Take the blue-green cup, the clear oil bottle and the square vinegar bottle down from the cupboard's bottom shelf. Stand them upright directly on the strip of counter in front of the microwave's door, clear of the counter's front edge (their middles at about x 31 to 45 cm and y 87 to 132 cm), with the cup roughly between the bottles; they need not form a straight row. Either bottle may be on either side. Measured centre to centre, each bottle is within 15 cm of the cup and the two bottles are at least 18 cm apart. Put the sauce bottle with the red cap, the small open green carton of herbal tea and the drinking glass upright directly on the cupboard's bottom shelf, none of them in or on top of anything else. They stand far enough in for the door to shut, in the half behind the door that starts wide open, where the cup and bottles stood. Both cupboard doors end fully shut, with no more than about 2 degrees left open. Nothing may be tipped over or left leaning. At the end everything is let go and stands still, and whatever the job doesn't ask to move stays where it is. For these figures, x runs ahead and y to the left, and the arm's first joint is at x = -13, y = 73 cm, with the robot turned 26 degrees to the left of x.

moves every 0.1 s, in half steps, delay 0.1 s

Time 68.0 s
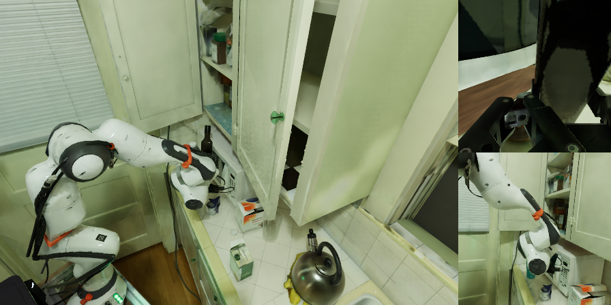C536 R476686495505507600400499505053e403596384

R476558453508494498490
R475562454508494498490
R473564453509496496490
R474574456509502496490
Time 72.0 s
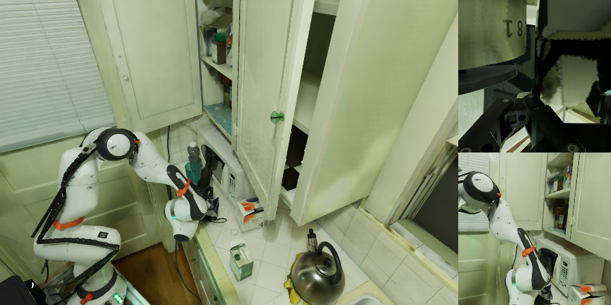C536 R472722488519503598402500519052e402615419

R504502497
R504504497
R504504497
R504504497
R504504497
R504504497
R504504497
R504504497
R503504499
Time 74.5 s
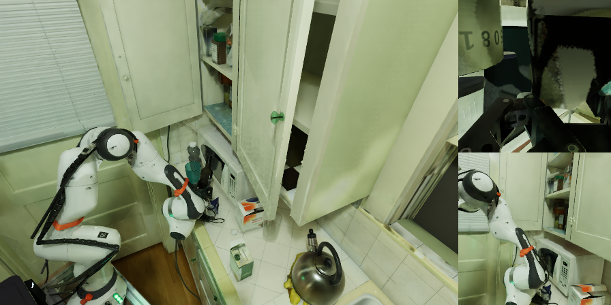C536 R472723490524504597403499524052e402614418

R504494493501508498490
R505494491501506498490
R506494489
R505496491
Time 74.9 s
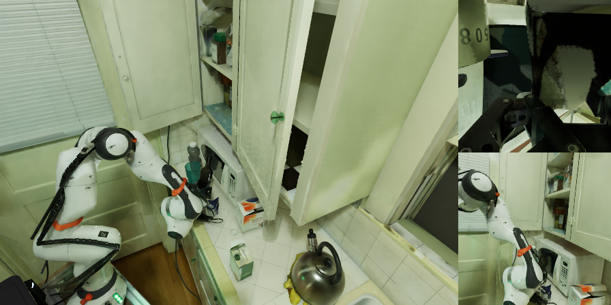C536 R472723490527503596404500527053e400614418

R503496495
hold
hold
hold
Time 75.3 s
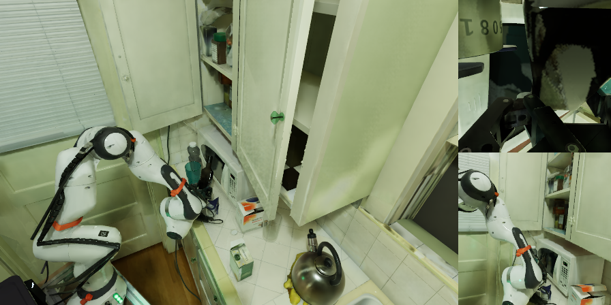C536 R473723488528503596404500528053e399614418

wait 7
R498500504499498502514
R498500504497498501510
R500502512489498503510
R503514520478498506500
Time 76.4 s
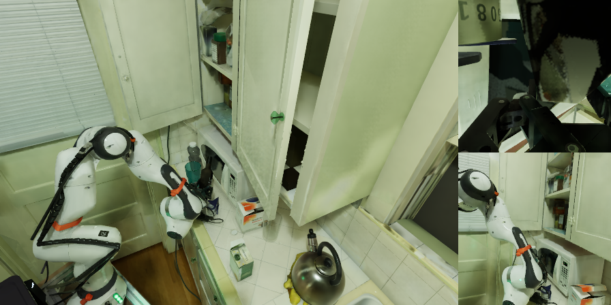C536 R474720489529501596404500529061e399613417

R495542522462498511500
R488560523452496513500
R481560515459494509500e468494501
R482560508457492508500e468498505
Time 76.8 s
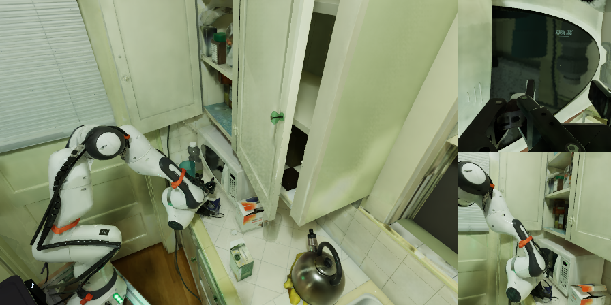C536 R477717494531512594405498531062e397608412

R485568503451492510500
R486568501446492512500
R488558500444494511500
R489550496445494509500
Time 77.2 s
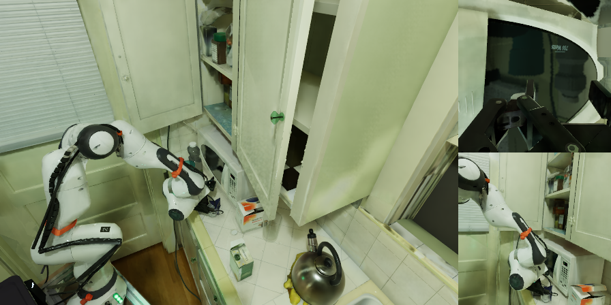C536 R476720495528527592405497530062e394606410

R488546493445494509500
R490548490445494509500
R492548489443494508500
R495546488444494506500
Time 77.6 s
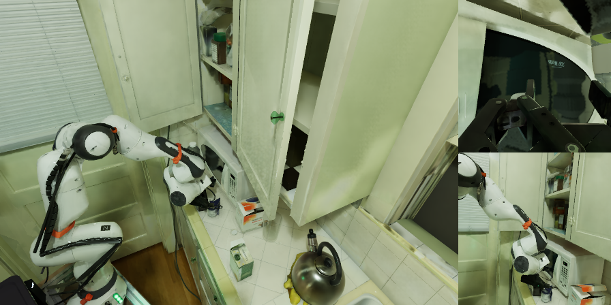C536 R476721496524546585405496530062e392603407

R496546486444494506500
R496546486444496506500
R496544486445496504500
R499542486446496503500
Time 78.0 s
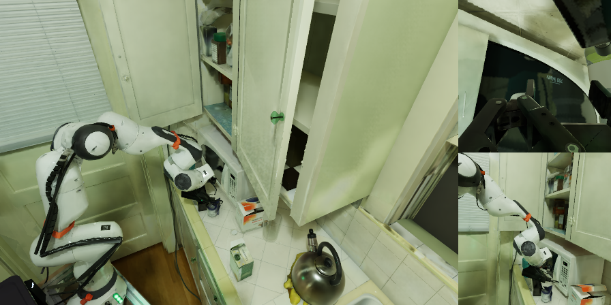C536 R475722496518567572404494529062e392603406

R501540485450498500500
R503540486457498499500
R503540486462498498500
R501540485471498495500
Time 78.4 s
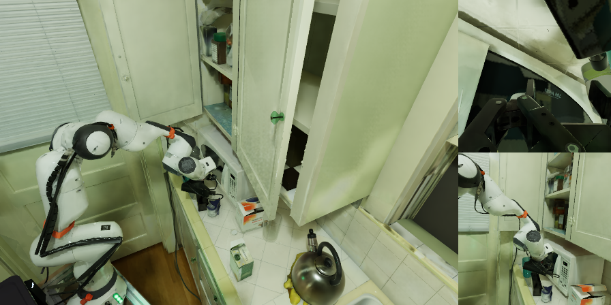C536 R475723496514578562404494529062e391603407

R501538485477498492500
R500538487481498489500
R500538487482496490500
R500538488482496490500
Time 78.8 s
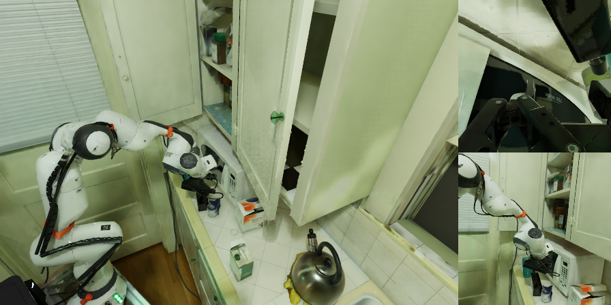C536 R475723495513580558405494530062e391603407

R500538488482496490500
R500538488483496489500
R499536490485496490500
R499530493489498494500
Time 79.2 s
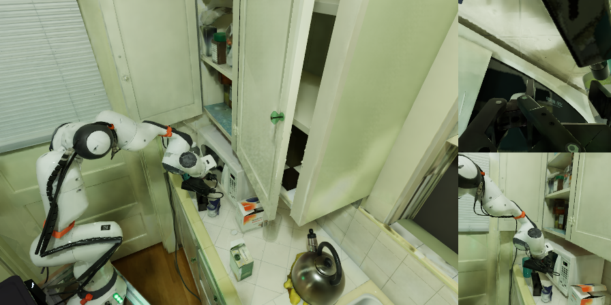C536 R474725494514582555404498529062e390604408

R503518495493498496500
R505506498
R506494501
R504490505
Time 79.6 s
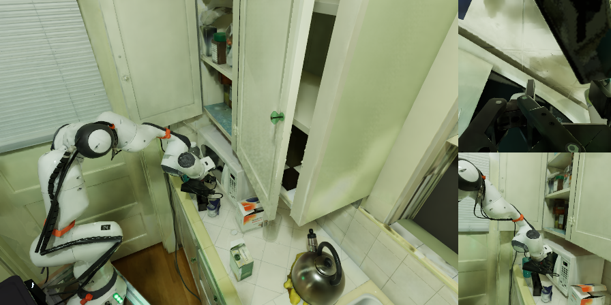C536 R474729493516584551404501528062e389606410

R504490505
R504492502
R503494499
R501496498
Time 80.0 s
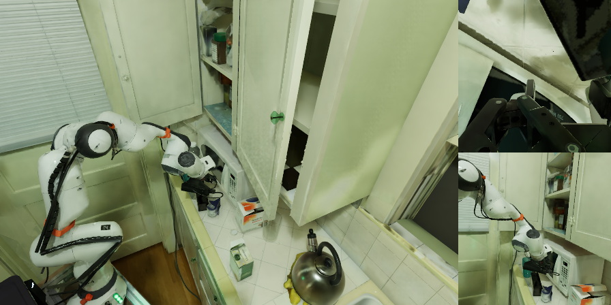C536 R475728494516584552404501528062e389606410

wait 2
R496498500
R496498500
R496498500
R496500500
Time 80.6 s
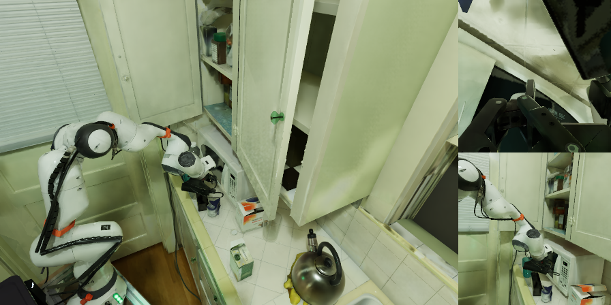C536 R475727494516584552404501528062e389606410

R496500498
R496502498
R496504498
R495504497
R487506495494494503519
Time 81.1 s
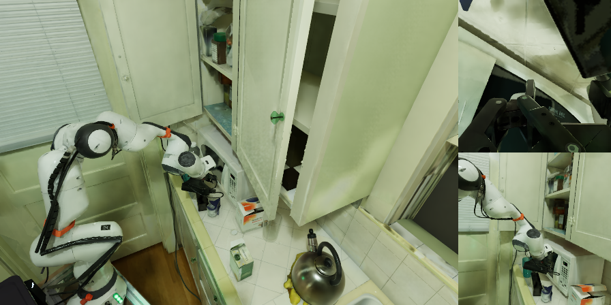C536 R475727494516584552404501528062e390605410

R478508490485490506519
R468508487476484507516
R462506486468480508506
R456506485462476507500
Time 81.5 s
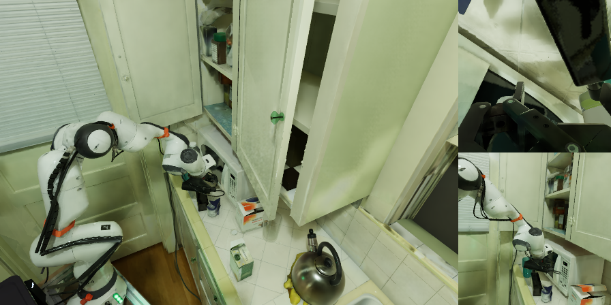C536 R473728493510588546402500522082e389605410

R454506484460476506500
R459506487458476502500
R468504492457476499500
R481506501457476495500
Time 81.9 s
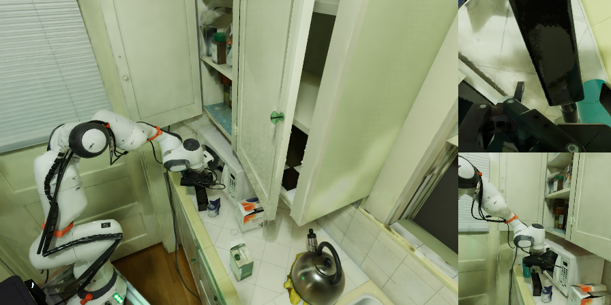C536 R464729489499597526400498505082e386605410

R489508508456476492500e463542555
R500508513455476487500e464550562
R508506515454474484500
R513508523458476482500
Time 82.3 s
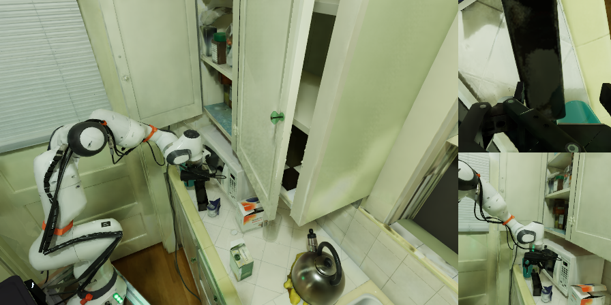C536 R461730487498600505400499491082e383608414

R516512529460478481500
R517522532467482482500
R520534531470486484500
R516546525478490486500
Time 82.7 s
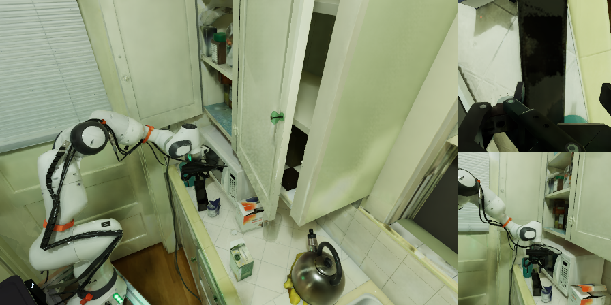C536 R461731488504600491402502482082e381613420

R515554519483494489500
R516556513489496492500
R517550511494498494500
R515538515
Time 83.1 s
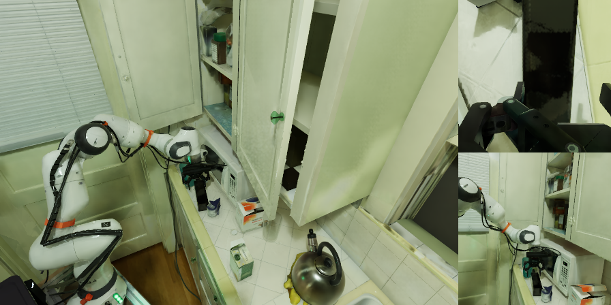C536 R462739487508598482403503478082e379620425

R514532521
R513530526
R512530529505498496500
R512530529505498496500
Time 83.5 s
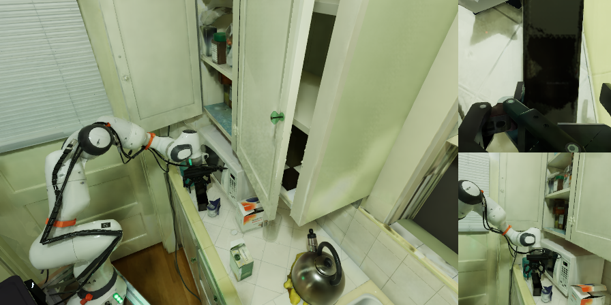C536 R463742486507598481402503479082e380622427

R512532529505498496500
R512532529505496496500
R512532529505496496500e508524518
R512526529505496496500e508520515
